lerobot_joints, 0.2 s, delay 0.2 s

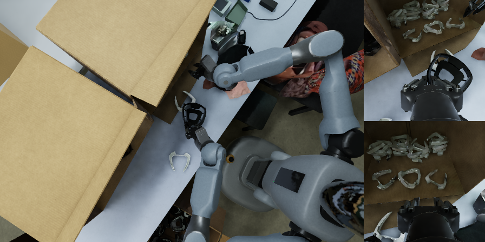R joints -135 -41 88 92 141 -14 51, 651 -314 146, 56 -15 -81, -26 -96 0, 39. L joints -25 -61 74 -104 -113 24 -50, 550 -49 99, 58 -29 -77, -55 -83 -10, 11. Camera 509 59 1258, 6 -9 -99, -89 -45 -1
{"right_j1.pos": -134.6, "right_j2.pos": -40.9, "right_j3.pos": 88.2, "right_j4.pos": 91.5, "right_j5.pos": 140.8, "right_j6.pos": -14.1, "right_j7.pos": 50.6, "right_grip.pos": 38, "left_j1.pos": -25.3, "left_j2.pos": -61.1, "left_j3.pos": 74.4, "left_j4.pos": -104.0, "left_j5.pos": -112.9, "left_j6.pos": 23.8, "left_j7.pos": -49.7, "left_grip.pos": 11}

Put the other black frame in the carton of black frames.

{"right_j1.pos": -134.6, "right_j2.pos": -40.9, "right_j3.pos": 88.2, "right_j4.pos": 91.5, "right_j5.pos": 140.8, "right_j6.pos": -14.1, "right_j7.pos": 50.6, "right_grip.pos": 39, "left_j1.pos": -28.3, "left_j2.pos": -44.2, "left_j3.pos": 73.9, "left_j4.pos": -111.3, "left_j5.pos": -114.2, "left_j6.pos": 23.7, "left_j7.pos": -49.0, "left_grip.pos": 0}
